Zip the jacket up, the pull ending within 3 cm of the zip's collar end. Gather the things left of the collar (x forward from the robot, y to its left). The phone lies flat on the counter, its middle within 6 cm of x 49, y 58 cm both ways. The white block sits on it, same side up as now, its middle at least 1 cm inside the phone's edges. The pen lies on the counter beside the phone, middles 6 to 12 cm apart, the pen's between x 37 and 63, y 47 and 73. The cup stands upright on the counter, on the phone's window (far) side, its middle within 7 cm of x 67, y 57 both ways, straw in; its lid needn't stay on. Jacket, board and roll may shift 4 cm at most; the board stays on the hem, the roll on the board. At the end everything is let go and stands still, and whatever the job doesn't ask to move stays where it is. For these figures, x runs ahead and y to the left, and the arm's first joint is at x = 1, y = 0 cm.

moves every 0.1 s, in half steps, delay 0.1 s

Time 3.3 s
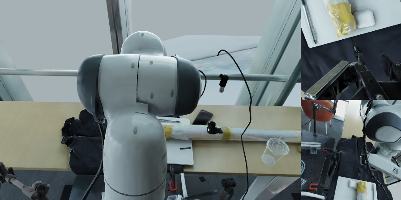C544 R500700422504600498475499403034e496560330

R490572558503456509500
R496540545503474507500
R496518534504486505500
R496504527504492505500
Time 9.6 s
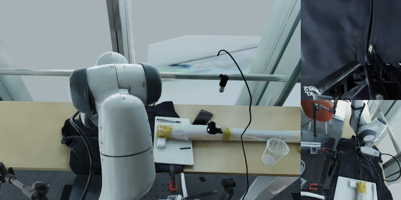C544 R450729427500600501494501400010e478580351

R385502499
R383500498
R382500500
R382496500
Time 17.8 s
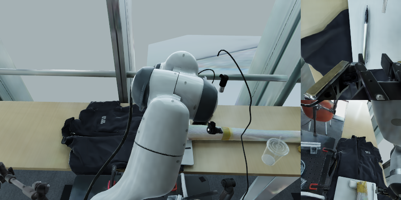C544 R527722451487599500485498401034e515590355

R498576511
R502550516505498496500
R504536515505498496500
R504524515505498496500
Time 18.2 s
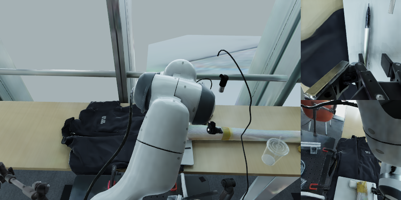C544 R525732451486599500485498401034e516596358

R505520513503498495500
R507514512503498495500
R507510512503498495500
R506506509505498496500
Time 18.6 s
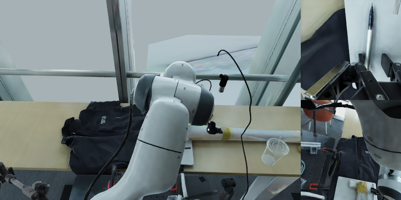C544 R525734452486599500485497401034e516598359

R506504509505498496500
R507504507505498496500
R507504507505498496500
R504504505502498497466
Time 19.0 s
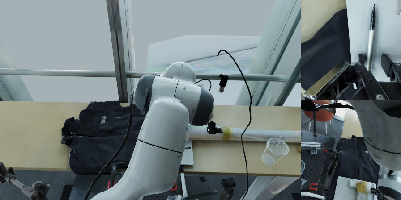C544 R526734452487599500485498401034e516598359

R501504503501500498466
R499502502501500498470
R498504499500502500480
R497504498500502500490
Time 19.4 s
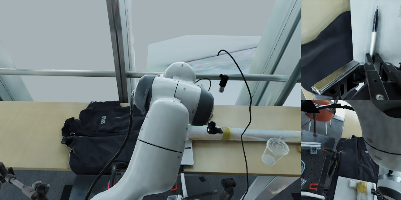C544 R527734453488599501487500401010e516599359

R497504498500502500492
R497504498500502500492
R497504498500502500492
R497504498
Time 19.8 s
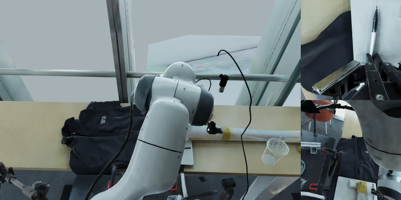C544 R527734453489599501486500401009e516599359

R497502498
R495494497
R493486496
R487460491
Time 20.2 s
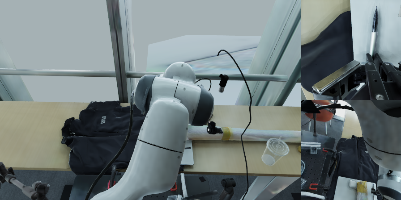C544 R526734453489599502486500401009e516598359

R480434487
R456390475
R434350465
R396344451500498500492
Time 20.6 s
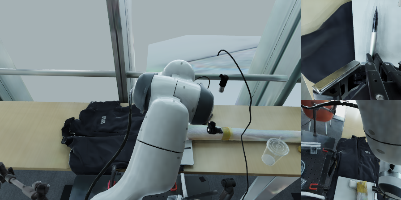C544 R522729454488599503485501401009e514595357

R364354434498496499492
R335392422499496497492
R323426419499496497492
R321450422502496497492
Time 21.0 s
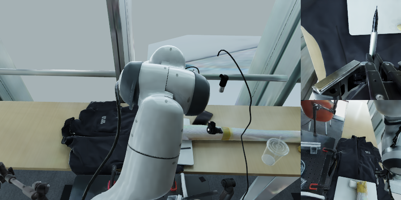C544 R497711450487599505487503401009e506580350

R325462427503496495492
R331464431506496495492
R335464436506496495492
R337462440506496495492
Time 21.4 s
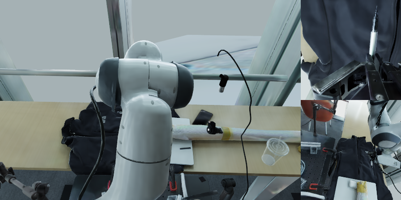C544 R470709443487599507489505401009e496574347

R338460443506498495492
R337460448508498496492
R337462452507498497492
R336464456508498496492
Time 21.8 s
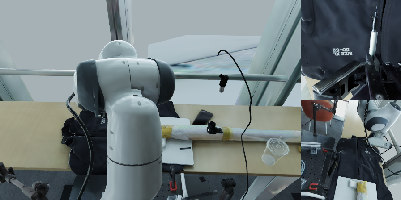C544 R438706435487599510492509401009e484571344

R339468463508496496492
R335472475508498496492
R335476490508498496492
R331488506505500496492
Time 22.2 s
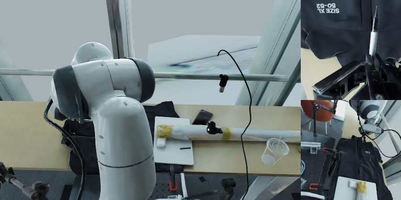C544 R413704428487598513494512401009e475572342

R328498518
R328510533499502494492
R326516546500502493492
R325530558500502493492
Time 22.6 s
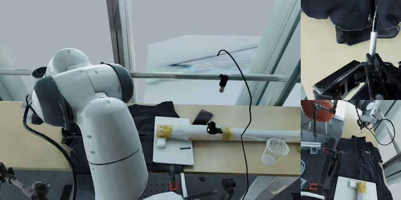C544 R382703427486598514495513401009e461581344

R325542565500502493492
R347580568500502493492
R370612571
R410622572
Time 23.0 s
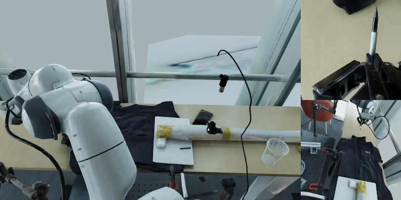C544 R361712429488599511495511401009e449598348

R436608580509502501492
R456562586512502503492
R474538570509502501492
R485528548507498497492
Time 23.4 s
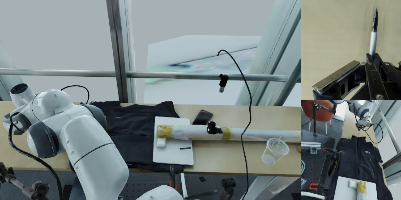C544 R353734436488598512492511401009e441624351

R485522529505496496492
R487514520505494496492
R487506515503494495492
R491498513503492495492
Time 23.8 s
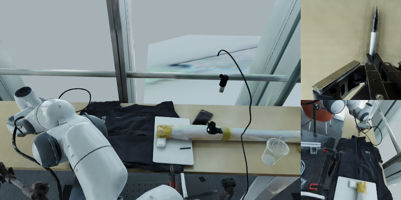C544 R353739438487598513491512401009e441634350

R492496512503492495492
R494496508502492497492
R497496505501494496492
R498496503501494496492
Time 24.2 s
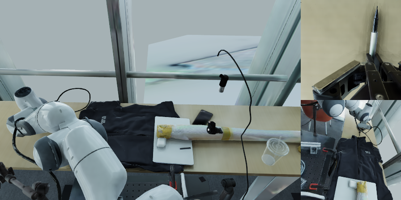C544 R352739440487598514491513401009e440638350

R497496501501492496492
R498496499501492496492
R498496499501492496492
R498496499501494496492
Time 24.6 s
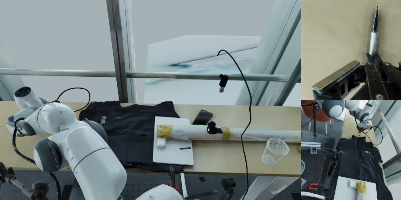C544 R352739440487598514492514401009e440639349

R498496499
R498496499
R498496499
R498496499
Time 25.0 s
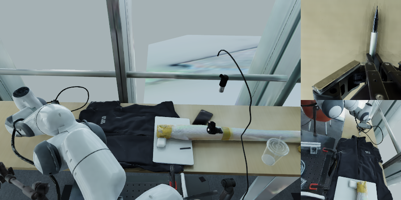C544 R352739440489598515495514401009e439640348

R498496499
R500496500
R500496500
R500496500
R500496500
R500496500
R500496500
R500496500
R500496500
R500496500
R500496500
R500496500
hold
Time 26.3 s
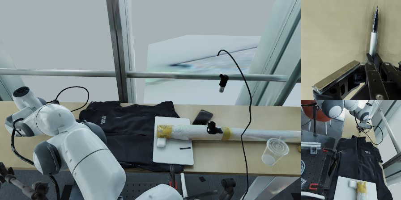C544 R352739440489598514495514401009e439640348

hold
hold
hold
hold
